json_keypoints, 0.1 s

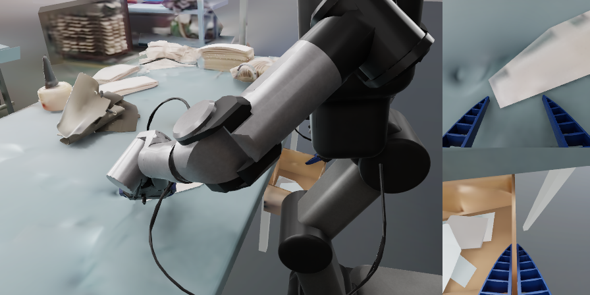R -27 -387 -87, 60 -26 -76, -35 -93 5, 5. L 441 46 16, 18 -58 -79, -95 -30 0, 83. Camera 113 769 603, 15 -86 -49, -99 -17 0
{"right": {"points": [-98.8, -355.6, 4.4, -22.9, -375.3, -87.3, -31.8, -398.9, -86.1]}, "left": {"points": [418.9, 116.1, 110.7, 391.8, 30.8, 15.7, 489.9, 61.3, 15.9]}}

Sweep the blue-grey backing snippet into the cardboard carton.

{"right": {"points": [-98.7, -355.7, 4.4, -23.6, -377.9, -87.0, -30.7, -396.6, -86.1]}, "left": {"points": [416.5, 111.5, 105.1, 389.4, 25.6, 10.5, 487.9, 57.0, 10.3]}}
